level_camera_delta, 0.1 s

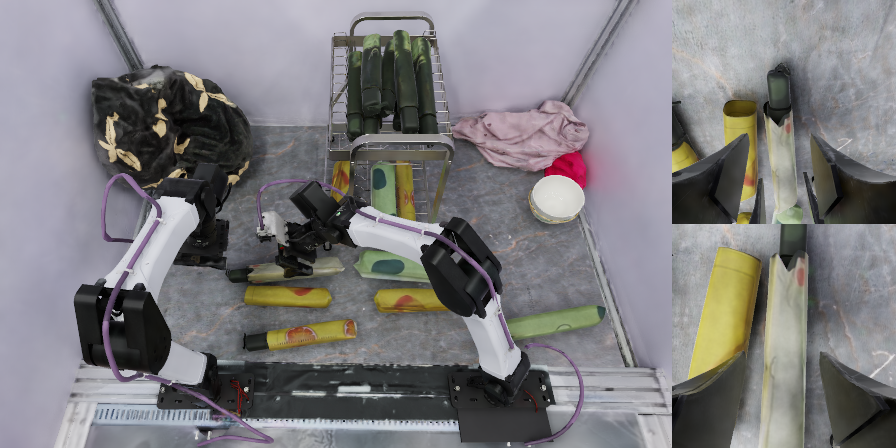R -135 884 430, -76 65 -12, -14 2 99, 60. L -272 828 418, -25 97 5, -4 -6 100, 50. Camera 962, -2 86 51, 100 2 0

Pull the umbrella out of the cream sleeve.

R500500500500500500499 L517526501500494488501
